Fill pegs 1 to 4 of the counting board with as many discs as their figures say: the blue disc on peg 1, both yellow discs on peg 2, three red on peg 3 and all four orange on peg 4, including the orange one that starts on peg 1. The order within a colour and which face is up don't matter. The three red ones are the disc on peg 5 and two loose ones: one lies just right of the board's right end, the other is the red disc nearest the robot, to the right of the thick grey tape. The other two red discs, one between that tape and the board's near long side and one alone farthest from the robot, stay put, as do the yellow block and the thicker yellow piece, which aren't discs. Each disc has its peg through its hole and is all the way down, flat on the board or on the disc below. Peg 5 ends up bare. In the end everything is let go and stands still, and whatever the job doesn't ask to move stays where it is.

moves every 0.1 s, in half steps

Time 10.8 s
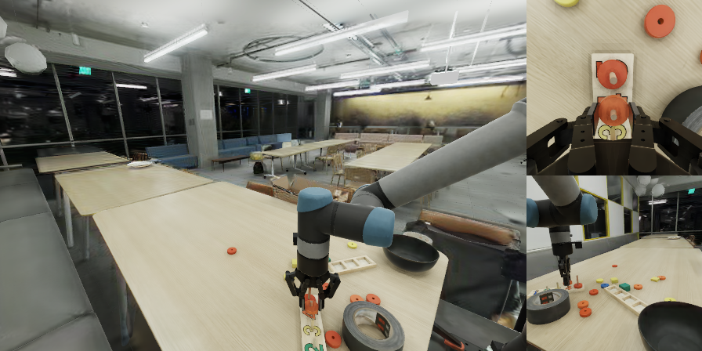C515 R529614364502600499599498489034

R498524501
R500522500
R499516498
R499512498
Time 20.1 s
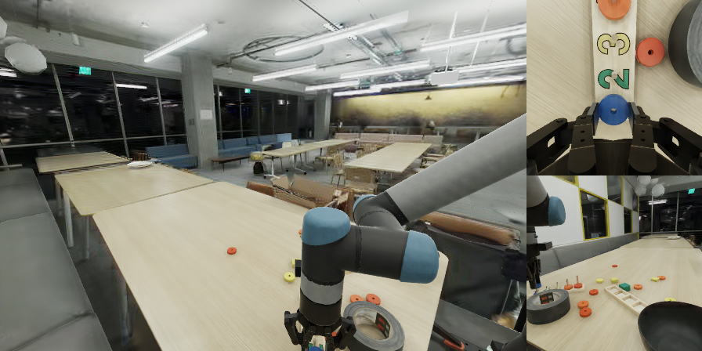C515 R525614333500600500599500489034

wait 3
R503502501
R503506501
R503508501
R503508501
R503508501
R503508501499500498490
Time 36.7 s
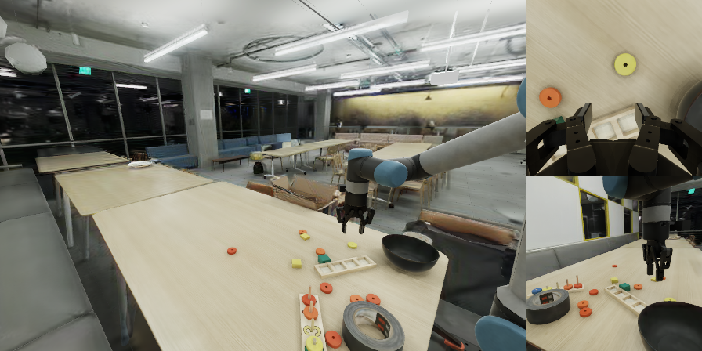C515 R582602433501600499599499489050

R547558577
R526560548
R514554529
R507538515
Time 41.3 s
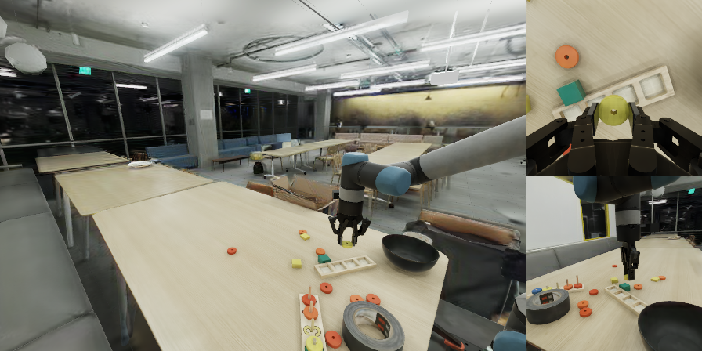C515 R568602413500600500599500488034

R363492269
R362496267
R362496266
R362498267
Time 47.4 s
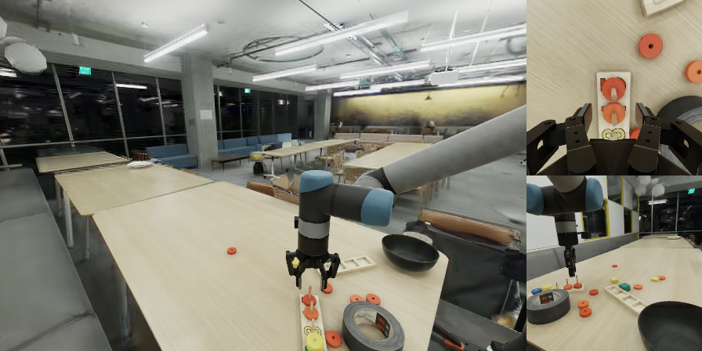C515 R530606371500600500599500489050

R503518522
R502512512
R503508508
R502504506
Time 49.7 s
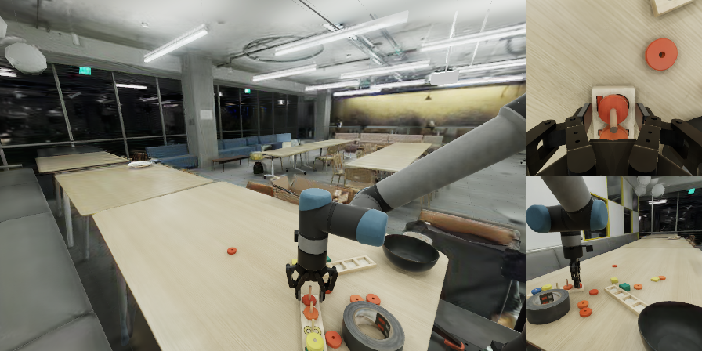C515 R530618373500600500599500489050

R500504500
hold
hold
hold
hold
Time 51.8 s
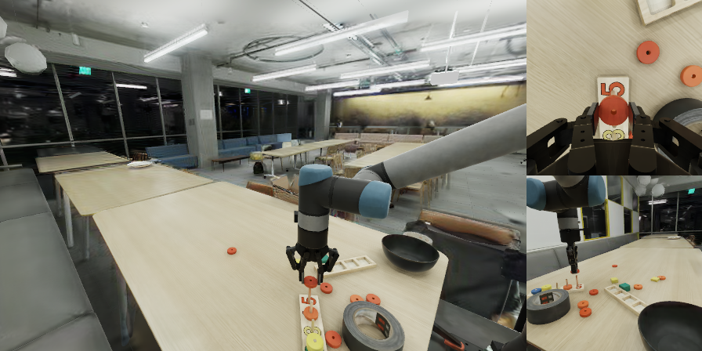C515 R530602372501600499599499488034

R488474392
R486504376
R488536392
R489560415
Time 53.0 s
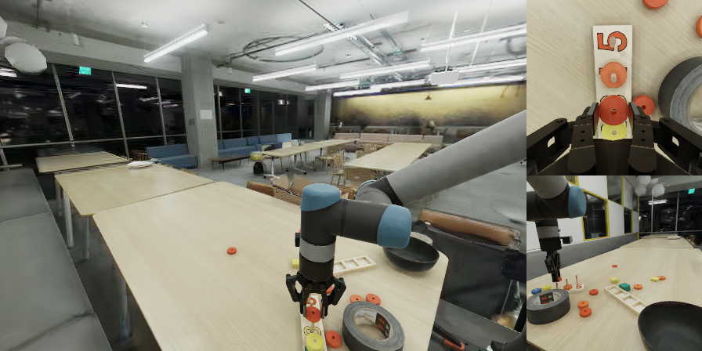C515 R528609354500600500599500488034

R499500496
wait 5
R500502500
R500506500
R499508498499498498490
R501508497
R501508497
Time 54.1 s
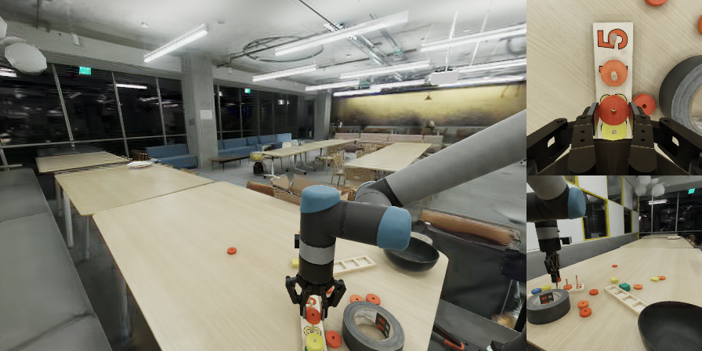C515 R527610353500600500599500489034

R502508499
R502508499
R502508499
R502508499499500498490
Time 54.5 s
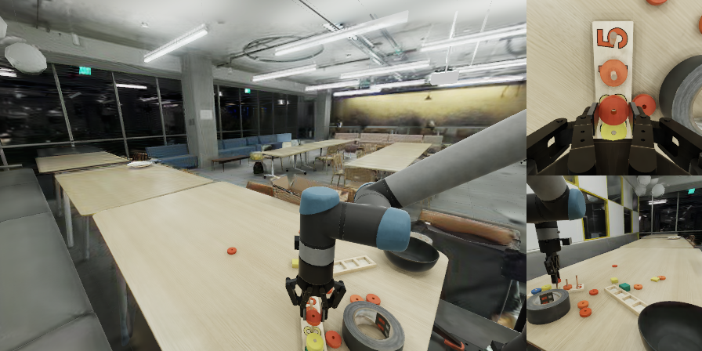C515 R528611353501600499599499489034

R502508499
R502508499
R502508499
R502506499
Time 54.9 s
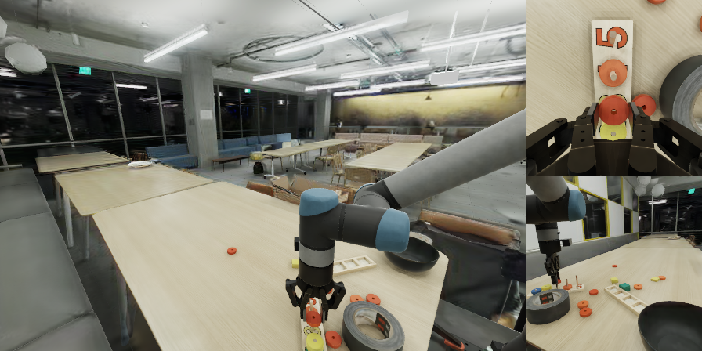C515 R528611353501600499599499489034

R501504502
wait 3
R501506502
R499510503
R499516503
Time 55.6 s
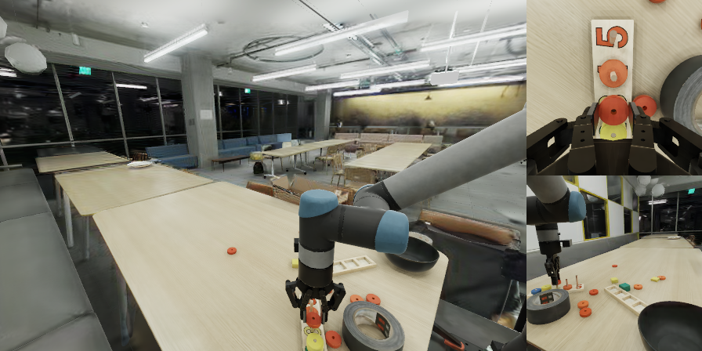C515 R528612353502600499599498489034

R499522503
R501526502
R501528502
R501526502
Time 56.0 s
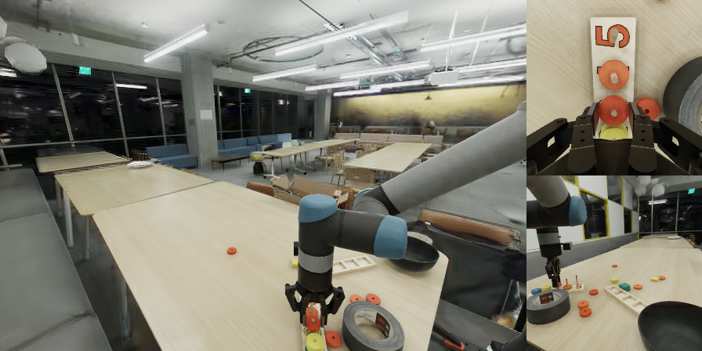C515 R527615353502600499599498489034

R501524502
R501518502
R501512502
R501508502499500498516
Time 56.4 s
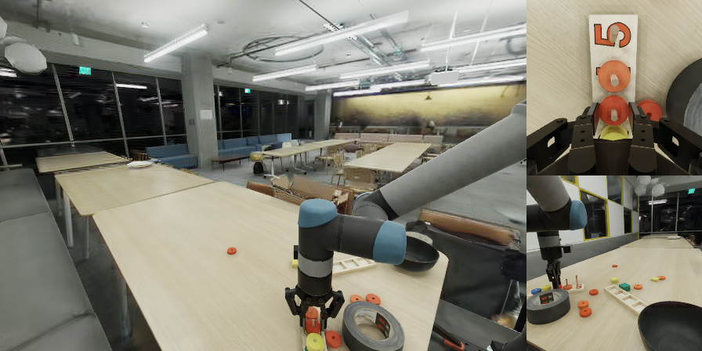C515 R527618353502600499599498489034

R501504502499500498516
R501502502499500498516
R501500502500500500516
R499498503500500500516
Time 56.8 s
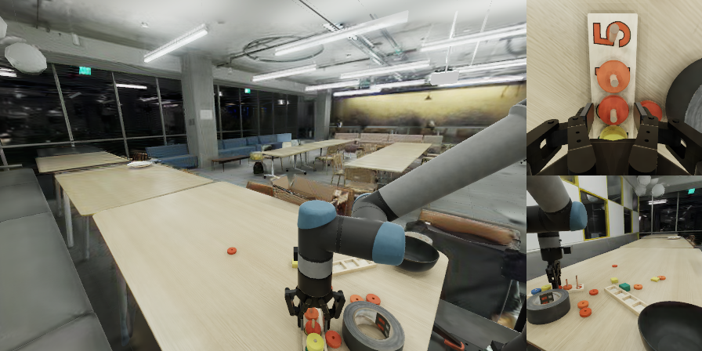C515 R528618353502600499599498490048

hold
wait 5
R500484500
R500468500
R506430511
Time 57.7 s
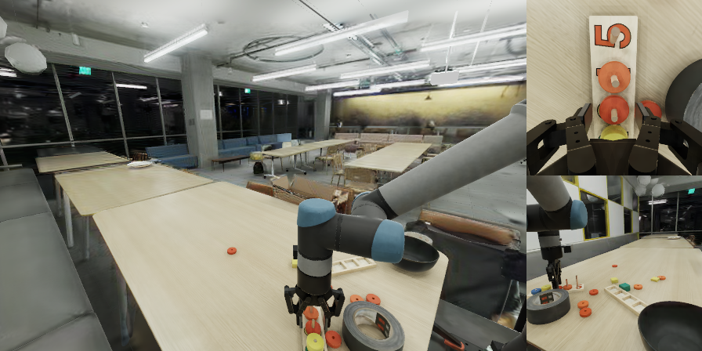C515 R528617353502600499599497489050

R511396522
R531392557
R548398589501500502500
R571426632503500503500
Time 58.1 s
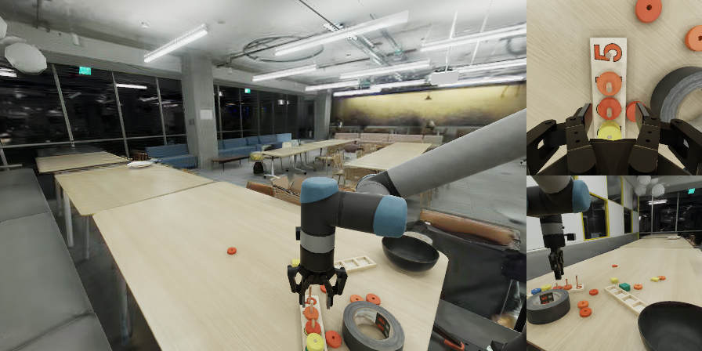C515 R531605359502600499599498490050

R588452665
R589482667
R588508658501500504500
R569538620
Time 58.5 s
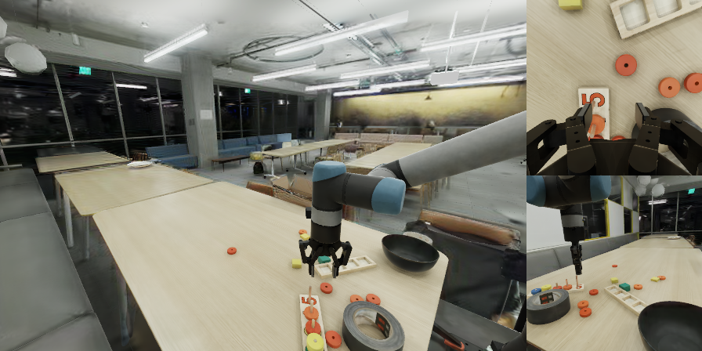C515 R539601377501600500599499489050

R552560588
R532562553
R520560527
R510544511
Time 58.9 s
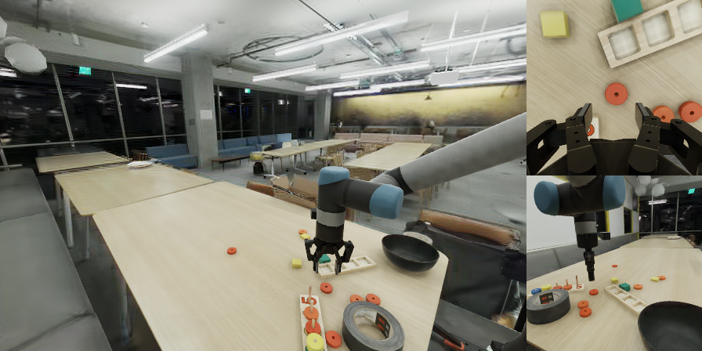C515 R545608387500600500599500489050

R506530504
R504520499
R503512497
R503508497
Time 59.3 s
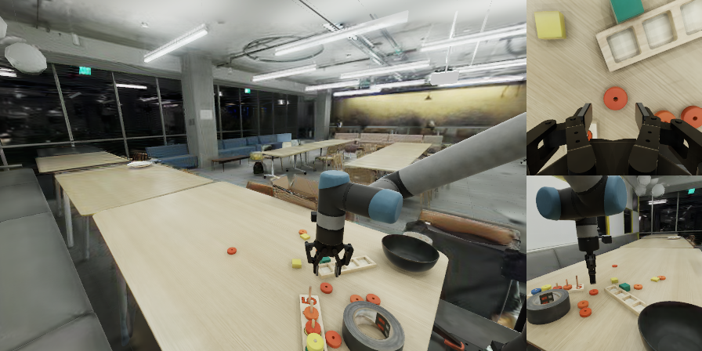C515 R545610388500600500599500489050

R503506497
R501506497
R501504497
hold
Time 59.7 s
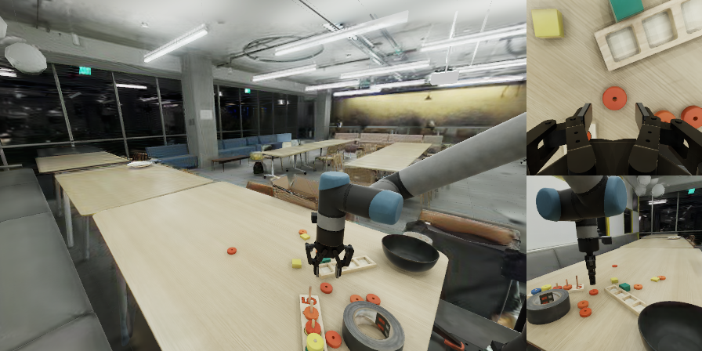C515 R546611388500600500599500489050

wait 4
R500504500
R500510500
R501526502
R501540502
R501552502
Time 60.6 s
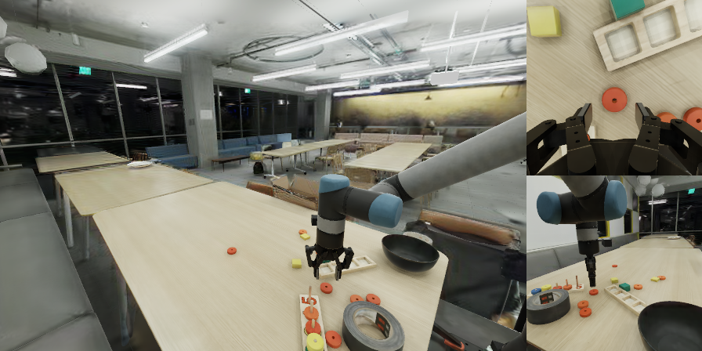C515 R546613388500600500599500489050

R503560501
R503554501
R502546499
R500530500
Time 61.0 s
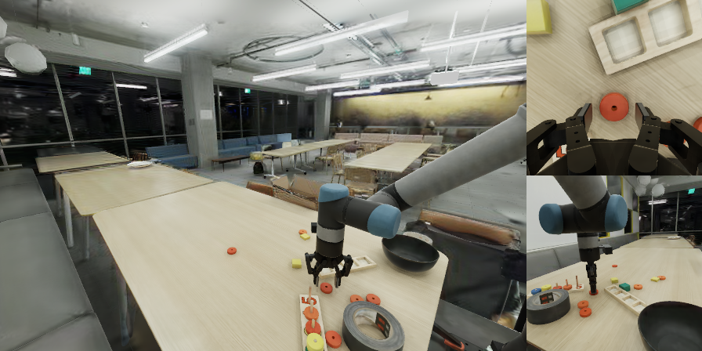C515 R546620388500600500599500489050

R500518500
R500510500
R500506500
hold
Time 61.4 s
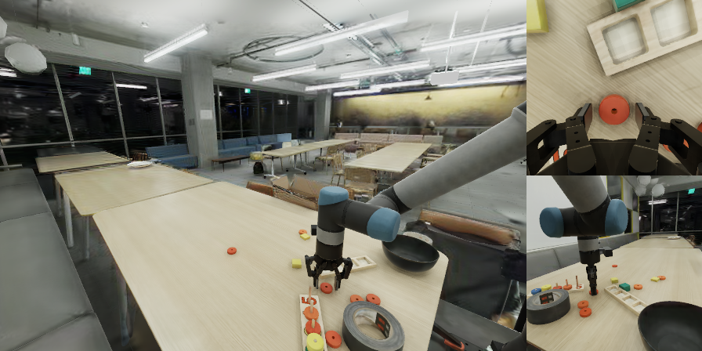C515 R546622388500600500599500489050

hold
hold
hold
hold
R500498500502500499460
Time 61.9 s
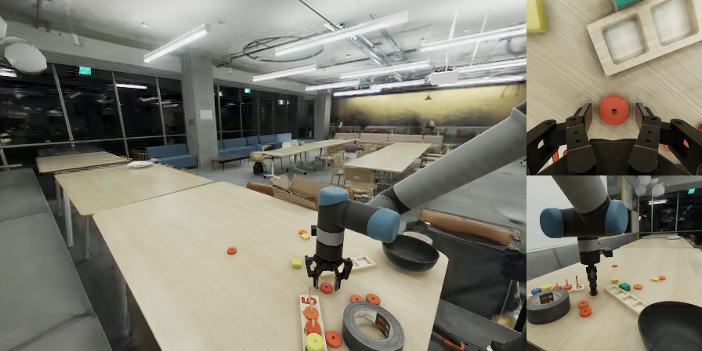C515 R546622388500600500599500489050

R500500500502500499460
R500498500500500500460
hold
R500498500500500500460
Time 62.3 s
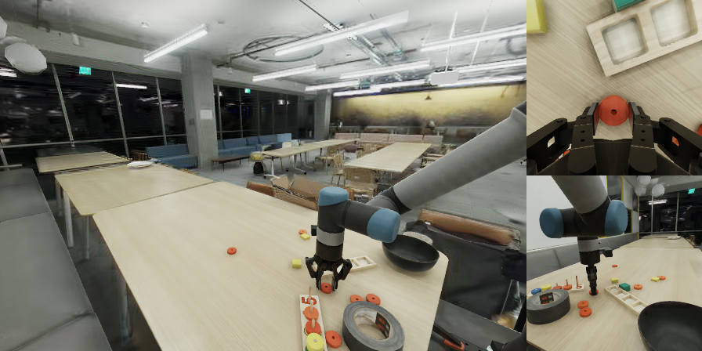C515 R546622388500600500599500489034

R500498500500500500466
R500482500500500500466
R500466500500500500466
R494424487
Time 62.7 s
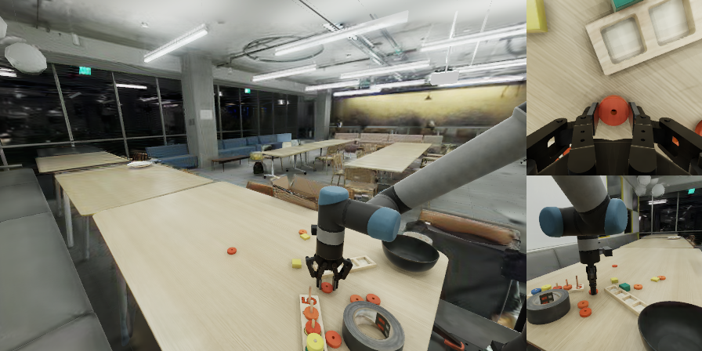C515 R546621388500600500599499489034

R486386477
R466362442
R449350409
R427378368
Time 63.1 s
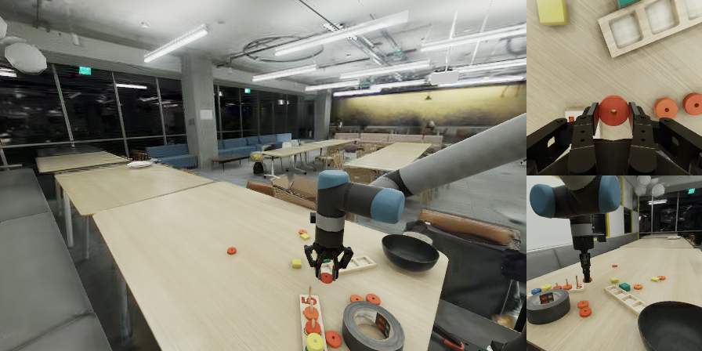C515 R543607382501600500599499489034

R411406333
R411454332
R413492337
R433530373
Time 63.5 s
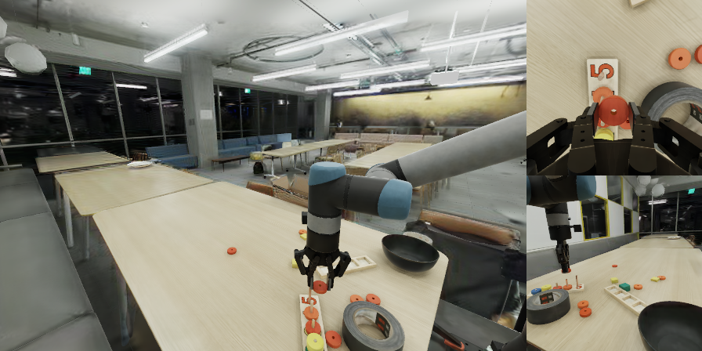C515 R533600362501600500599499489034

R450560407
R469562443
R481560468
R491542484
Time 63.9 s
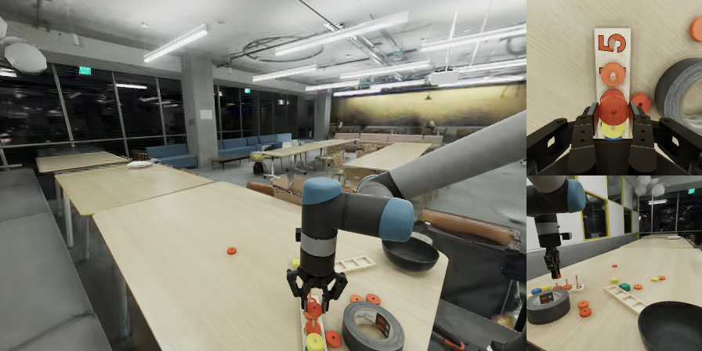C515 R528606354500600500599500489034

R495528491
R497516497
R499508496
R499504498
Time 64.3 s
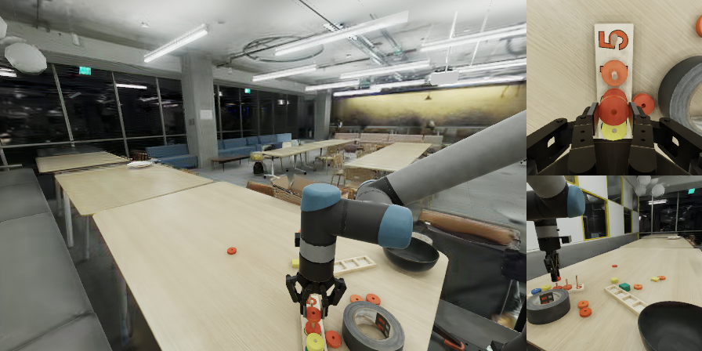C515 R528609353500600500599500489034

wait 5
R500504500
R501506502
R503508501
R503510501499500498490
R503508501
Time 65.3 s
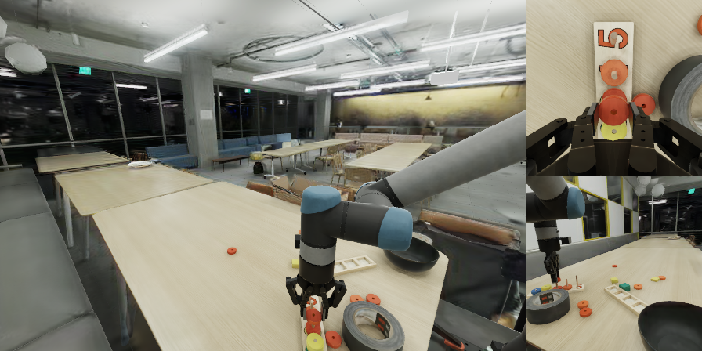C515 R528610353500600500599500489034

R503508501
R503508501
R501508502
R501506502499500498490
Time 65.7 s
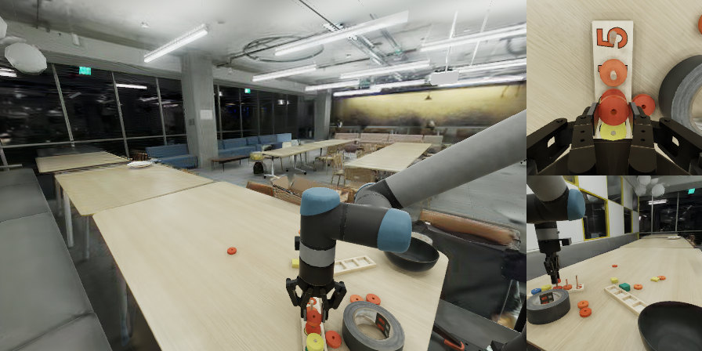C515 R528611353501600500599499489034

R501506502
R500506500
R500506500
hold
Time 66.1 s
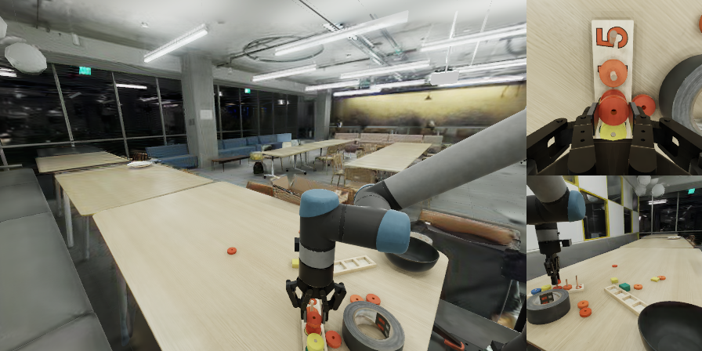C515 R528612353502600500599498489034

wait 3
R501504502
R499508503
R499512503
R501518502
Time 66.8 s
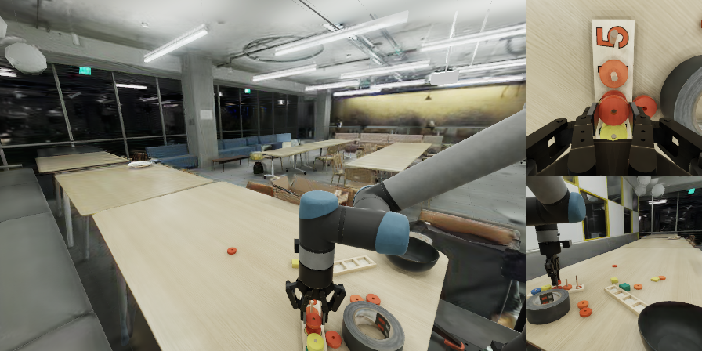C515 R528613353502600500599498489034

R501518502
R501518502
R501514502
R501510502
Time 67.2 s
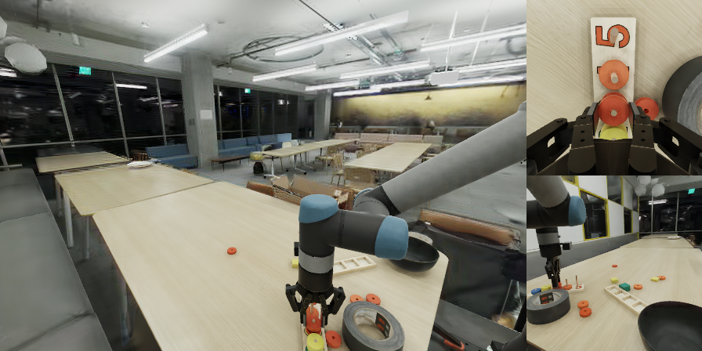C515 R528615353502600500599498489034

R501508502499500498516
R501504502499500498516
R501504502499500498516
R501500502500500500516
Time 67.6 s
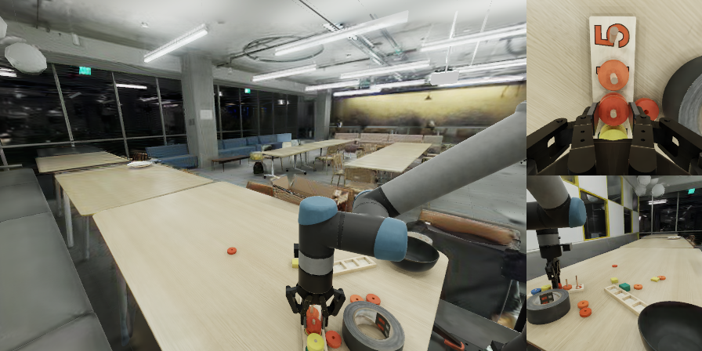C515 R528616353502600499599498489040

R499500503500500500516
hold
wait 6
R500484500
R502470499
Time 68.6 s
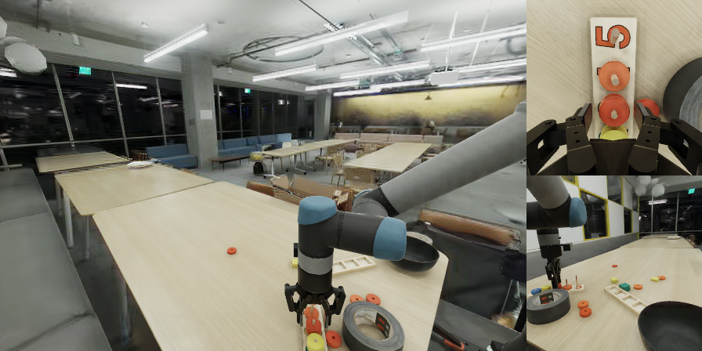C515 R528616353502600499599498489050

R520432508500510500500
R537398517500518500500
R575388536501536502500
R609390550501552502500
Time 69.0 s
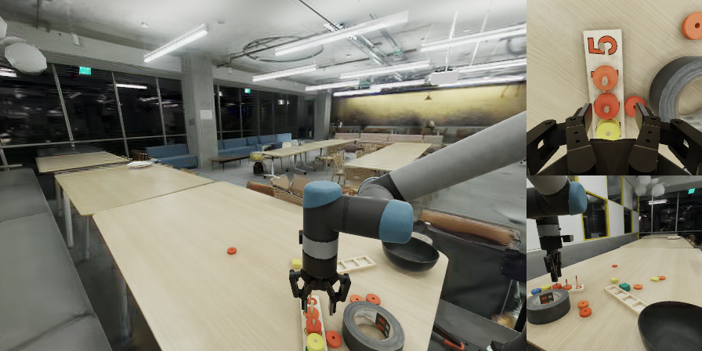C515 R532606355502600499598497482050

R647416569503570503500
R678446580503582503500
R695474585503590503500
R701496587501594502500
